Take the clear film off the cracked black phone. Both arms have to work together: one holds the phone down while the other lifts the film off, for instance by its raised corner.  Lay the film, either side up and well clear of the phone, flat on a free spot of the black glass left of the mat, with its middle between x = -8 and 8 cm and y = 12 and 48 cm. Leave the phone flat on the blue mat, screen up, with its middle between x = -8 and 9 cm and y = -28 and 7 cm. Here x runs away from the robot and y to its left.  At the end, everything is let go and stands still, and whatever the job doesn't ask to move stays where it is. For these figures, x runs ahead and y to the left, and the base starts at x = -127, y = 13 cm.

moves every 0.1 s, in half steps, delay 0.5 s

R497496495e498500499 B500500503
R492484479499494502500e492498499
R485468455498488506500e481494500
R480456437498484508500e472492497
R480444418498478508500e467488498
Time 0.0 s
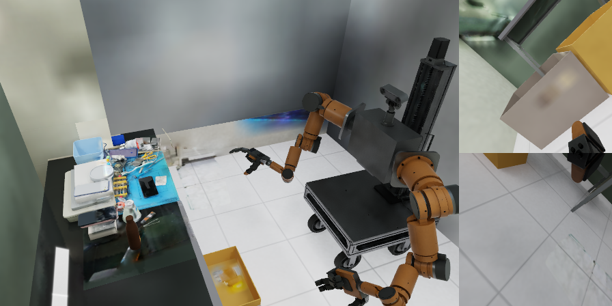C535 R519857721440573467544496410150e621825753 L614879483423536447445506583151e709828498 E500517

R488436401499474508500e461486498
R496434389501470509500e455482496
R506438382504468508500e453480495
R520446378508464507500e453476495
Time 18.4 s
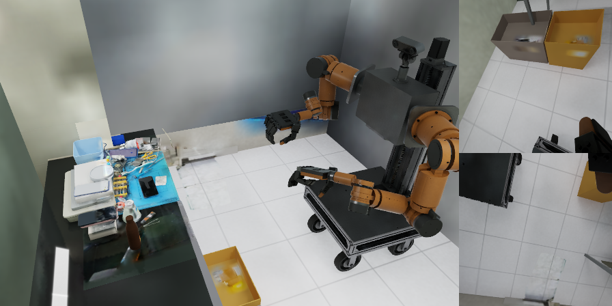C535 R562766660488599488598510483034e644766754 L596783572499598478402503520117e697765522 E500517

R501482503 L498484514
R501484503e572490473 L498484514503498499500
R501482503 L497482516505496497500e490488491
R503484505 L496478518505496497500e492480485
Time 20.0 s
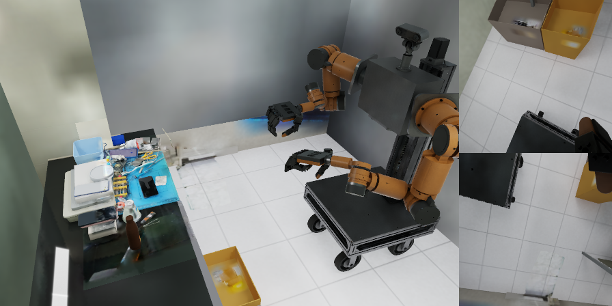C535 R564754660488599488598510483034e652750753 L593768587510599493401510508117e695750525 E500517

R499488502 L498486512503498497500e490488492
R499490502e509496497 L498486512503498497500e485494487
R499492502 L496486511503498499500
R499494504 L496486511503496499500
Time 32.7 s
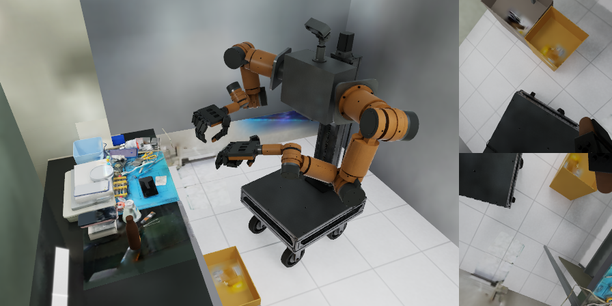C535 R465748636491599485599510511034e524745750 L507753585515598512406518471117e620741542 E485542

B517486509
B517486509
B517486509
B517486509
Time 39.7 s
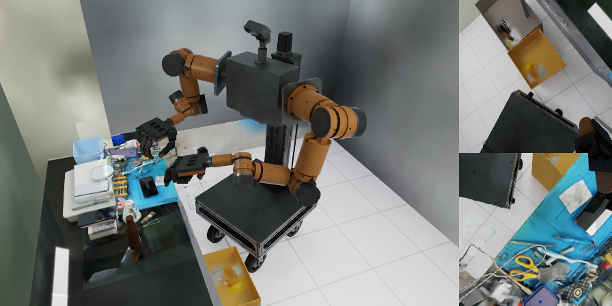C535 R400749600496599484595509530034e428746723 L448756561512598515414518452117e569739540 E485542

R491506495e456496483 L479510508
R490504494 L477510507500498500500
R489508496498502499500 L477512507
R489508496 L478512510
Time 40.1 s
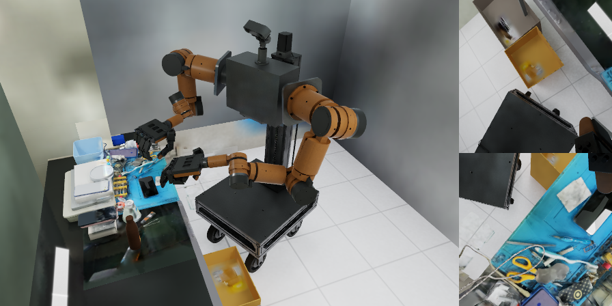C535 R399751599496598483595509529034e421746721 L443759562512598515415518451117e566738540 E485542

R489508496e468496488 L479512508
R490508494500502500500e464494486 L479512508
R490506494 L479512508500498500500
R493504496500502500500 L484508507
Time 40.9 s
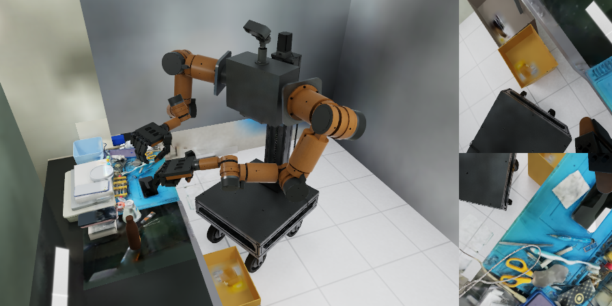C535 R395754597497598483596507527034e411745718 L433764566512598515415518450117e559733541 E485542

R485512493 L483514506
R484512492500502500500 L490512505
R480516490499504497500 L495514501
R480516490 L495516501
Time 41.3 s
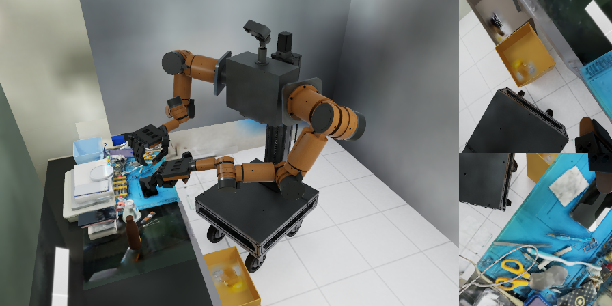C535 R392757596499598482597506525034e409745717 L429768567512598515416518449117e556731541 E485542

R482516491498502499500 L495516501
R482516491498504499500 L495518501
R480518490e481494489 L495518501
R480518490499502497500e477494488 L496518500
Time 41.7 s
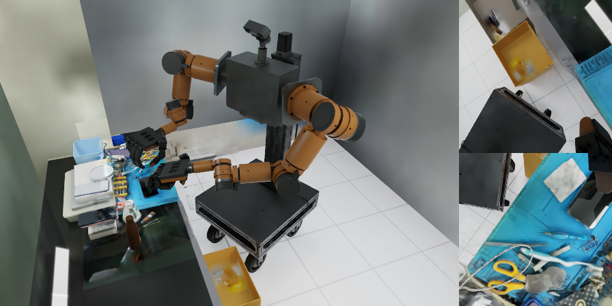C535 R388760594500598482597505523034e407744716 L426771568512598516416518449117e553728539 E485542

R487508495 L498510499
R490508497 L498508499
R487516495 L497512501
R490512497 L500508500
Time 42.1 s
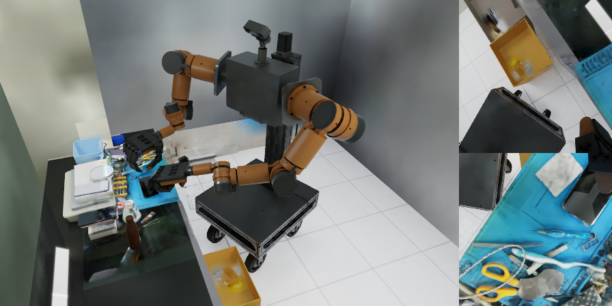C535 R384764592501598481598504521034e406744714 L425775569512598516416518449117e551725535 E485542

R492510498 L501502494
R491512495 L503500490
R492508498 L502500492
R494506499 L503500490
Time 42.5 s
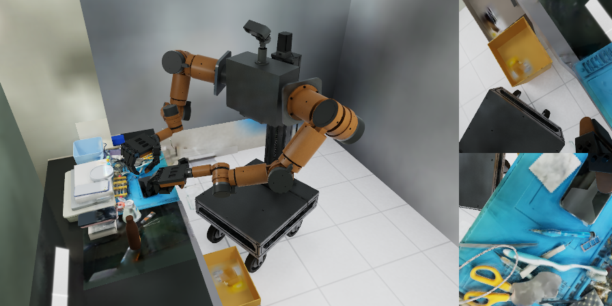C535 R382767590502598480598503521034e403743713 L424778569511598516416518449117e548722532 E485542

R495506497 L504500486
R495506497 L503500488
R494506499 L504500489
R496506500 L503500490
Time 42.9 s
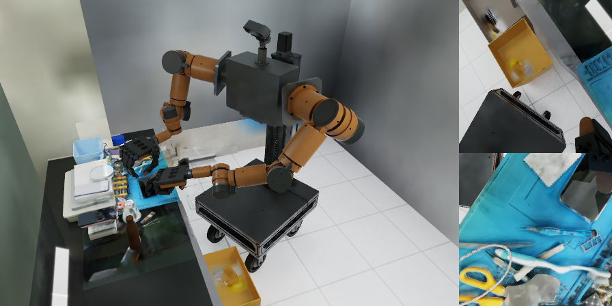C535 R380770590501598480598503521034e403743713 L424778568512598515416518449117e548721530 E485542

R497504498 L503500490
L503500490
R498502499 L502502492
L501500494
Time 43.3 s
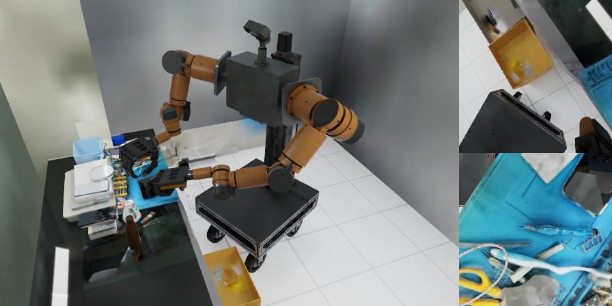C535 R379771589501598480598503521034e403743712 L425778566512598515416518449117e549722528 E485542

R498502499e489496496 L501500494
Re489496496 L501500494
R497500501 L503500495
R497502501 L503500495
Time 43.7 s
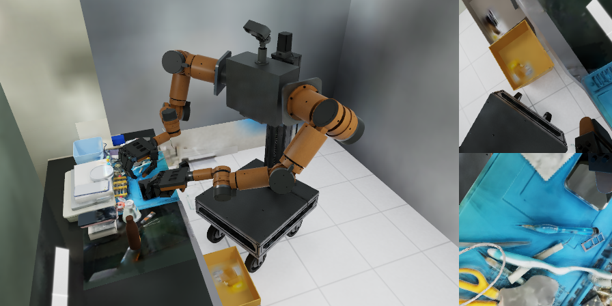C535 R378772589501598480598503520034e402743712 L426778564512598516416518449117e550722527 E485542

L500500496
R498500499 L500500496
L502500497
R498502499 L502500497
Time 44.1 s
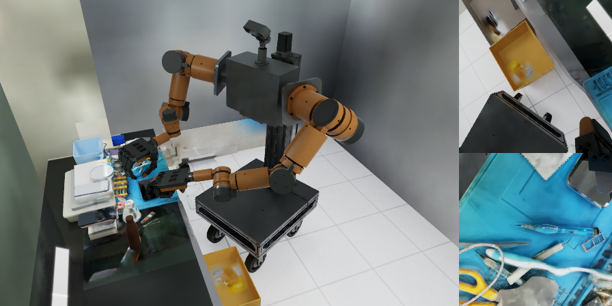C535 R378772589501598480598503520034e401742712 L426778562512598515416518449117e550722525 E485542

L502500497
L500500496
R498500499 L501500494
L503500495
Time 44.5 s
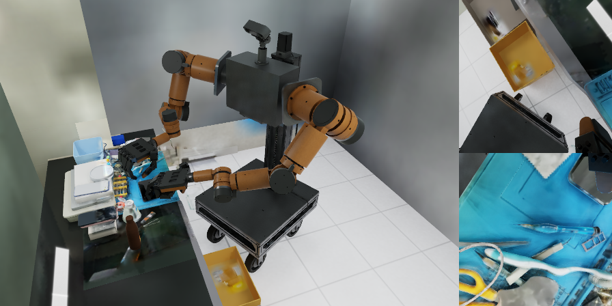C535 R378773589501598480598503520034e401742712 L426778562512598515416518449117e550722524 E485542

R498502499 L502502497
hold
hold
hold
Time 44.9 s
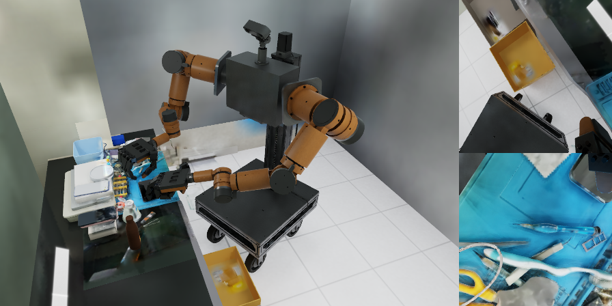C535 R378773589501598480598503520034e401742712 L427778561512598516416518449117e550722524 E485542

hold
R498502499
R498506496
R498508496
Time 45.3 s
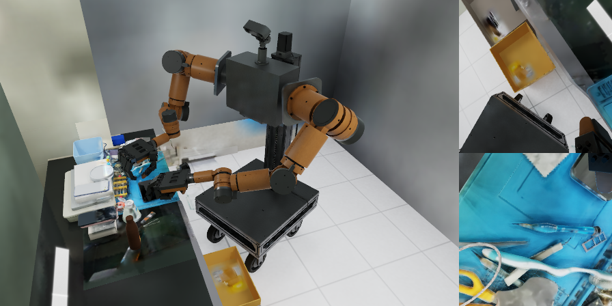C535 R378773589501598480598503520034e401742712 L427778560512598516416518449117e550721523 E485542

R499508497
R500508496502502501500
R499508495
R499504497
R500504500
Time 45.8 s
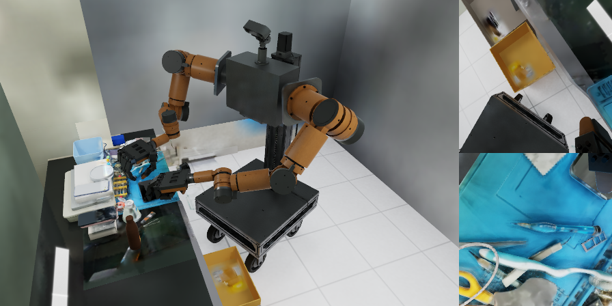C535 R377774588501598480598503520034e401742711 L427778560512598516416518449117e550721523 E485542

R501504498
R499504497
R498506499
R498506499
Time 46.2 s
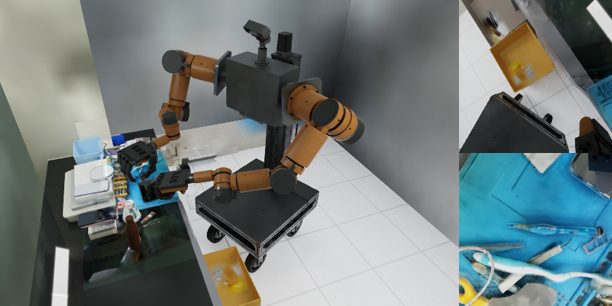C535 R377776587501598481598503519034e402742710 L427778560512598516416518449117e550721523 E485542

hold
R500502500
R500504500
R501504498
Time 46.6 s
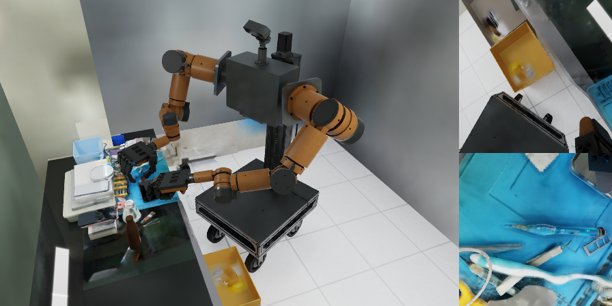C535 R377777587501598481598503519034e402742710 L427778560512598516416518449117e550721523 E485542

R501504498
R500504500
R500504500
R500504500
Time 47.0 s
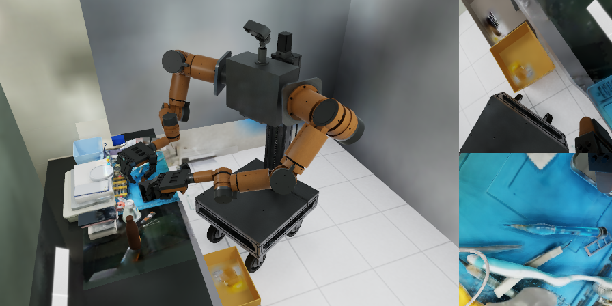C535 R377778587501598481598503519034e402742710 L427778560512598516416518449117e550721523 E485542

hold
R500504500
R500504500
Re490496497
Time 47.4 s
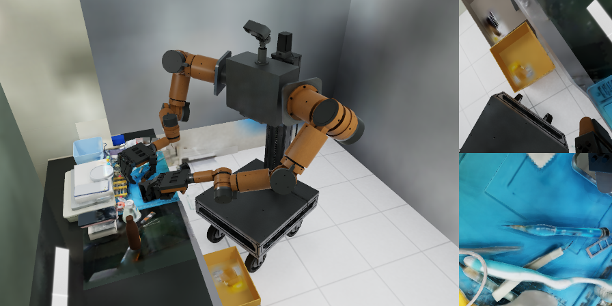C535 R377778587501598481598503519034e402742709 L427778560512598516416518449117e550721523 E485542

Re490496497
hold
hold
hold
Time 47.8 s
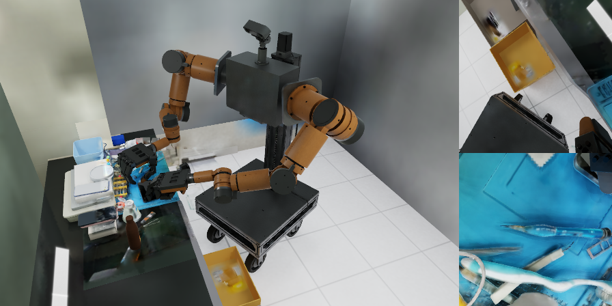C535 R377779587501598481598503519033e402742709 L427778560512598516416518449117e550721523 E485542

R501500503
R501498505
R500496507
R500494507
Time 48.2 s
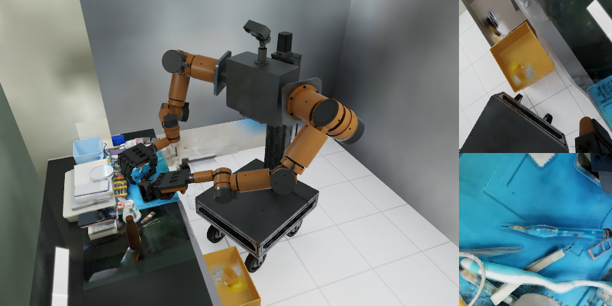C535 R377779587501598481598503520033e401742709 L427778560512598515416518449117e550721523 E485542

R501498503
hold
hold
hold
hold
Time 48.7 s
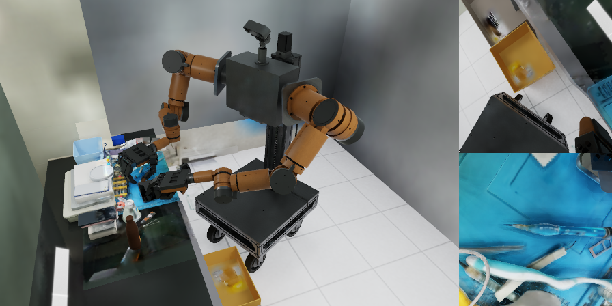C535 R377778588501598481598503520034e401742710 L427778560512598515416518449117e550721523 E485542

R500498500
hold
R498498499
hold
R500498500499500502490
R500498500499500502490
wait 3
R500500500500500500492
R500500500500500500492
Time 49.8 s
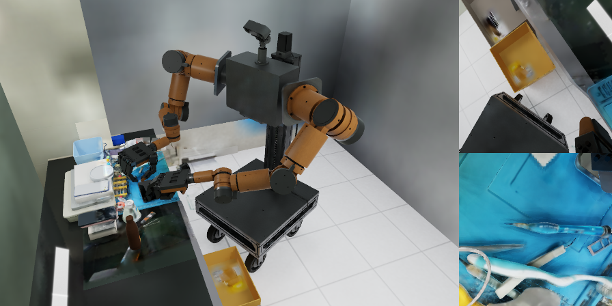C535 R377778588500598480598504519024e401742710 L427778560512598515416518449117e550721523 E485542

hold
hold
hold
R500500500500500500494
R500500500500500500494
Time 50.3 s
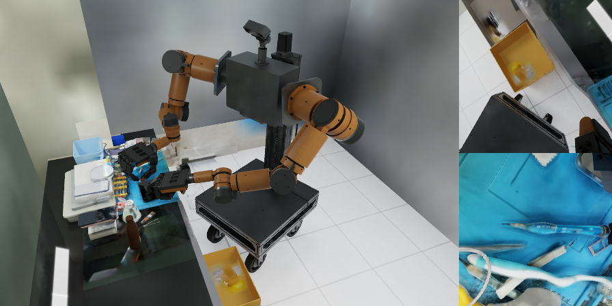C535 R377778588500598481598504520015e401742710 L427778560512598515416518449117e550721523 E485542

hold
hold
hold
hold
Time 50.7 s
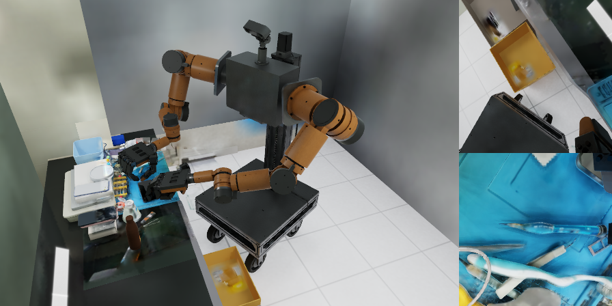C535 R377778588500598481598504519011e401742710 L427778560512598515416518449117e550721523 E485542

hold
hold
hold
R500498500
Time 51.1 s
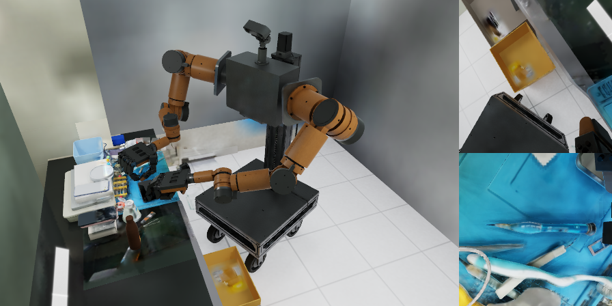C535 R377778588500598481598504519007e401742710 L427778560512598515416518449117e550721523 E485542

hold
R500496500
R500494500
R500494500
R500494500
R500494500
R498492499
R498490499
R500490500
R500490500
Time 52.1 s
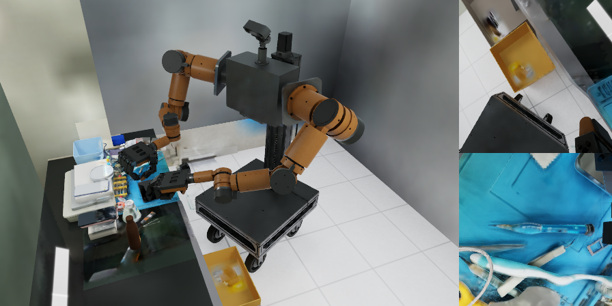C535 R377777588500598481598504520007e401742710 L427778560512598515416518449117e550721523 E485542

R500490500
R500486500
R500484500
R498482499
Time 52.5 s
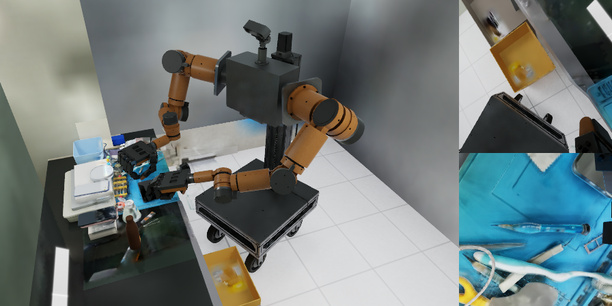C535 R377776588500598481598504520007e400742710 L427778560512598515416518449117e550721523 E485542

R498482499
R500482500
R500482500
R500488500
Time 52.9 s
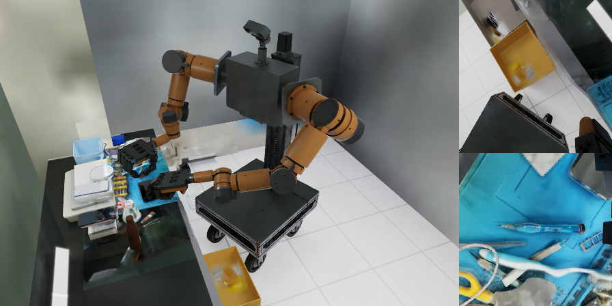C535 R377773588500598481598504520007e400742710 L427778560512598515416518449117e550721523 E485542

R500492500
R500494500
hold
hold
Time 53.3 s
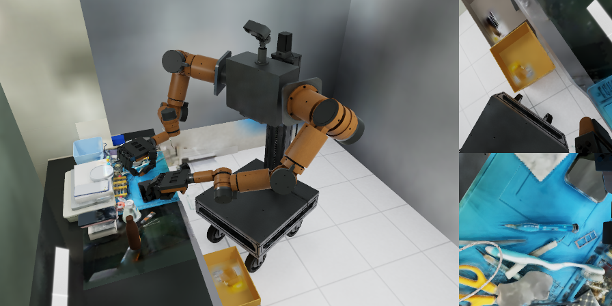C535 R377770588500598481598504520007e399742710 L427778560512598515416518449117e550721523 E485542

hold
R498504499500500500509
R498508499500500500509
R498512499500500500509
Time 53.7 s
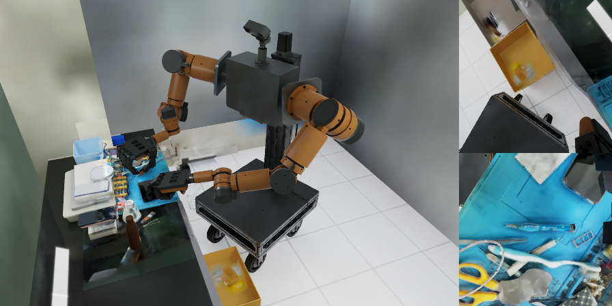C535 R377768588500598481598504520007e399742710 L427778560512598515416518449117e550721523 E485542

R500516500500500500507
R500516500
R500508500
R500506500500500500508
R500510500500500500508
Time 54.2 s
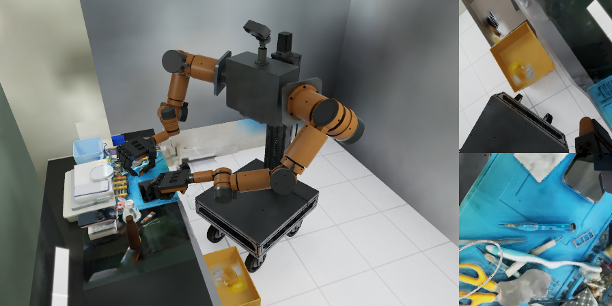C535 R377769588500598480598504519019e399742710 L427778560512598515416518449117e550721523 E485542

R500510500
R500508500
R500508500
R500508500
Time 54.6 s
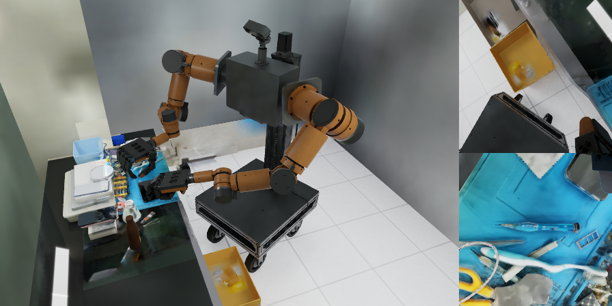C535 R376772588500598480598504519026e400742710 L427778560512598515416518449117e550721523 E485542

R500508500
R500506500
hold
R502504501
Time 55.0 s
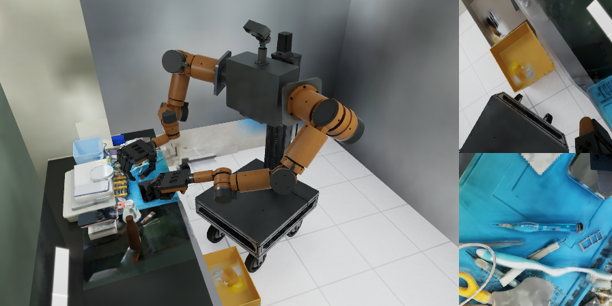C535 R376774588500598480598504519031e400742710 L427778560512598515416518449117e550721523 E485542

R502506501
R500504500
R500504500
hold
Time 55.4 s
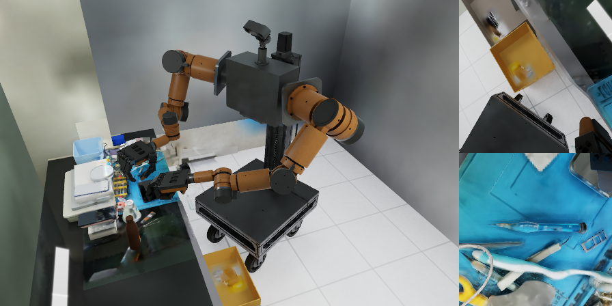C535 R376775588500598481598504519031e400742710 L427778560512598515416518449117e550721523 E485542

R501502498
R501504498
R500504500
hold
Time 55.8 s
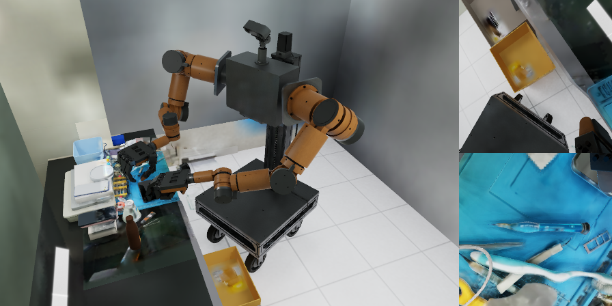C535 R376777588500598481598504519031e400742710 L427778560512598515416518449117e550721523 E485542

R500504500
R500504500
R500504500
hold
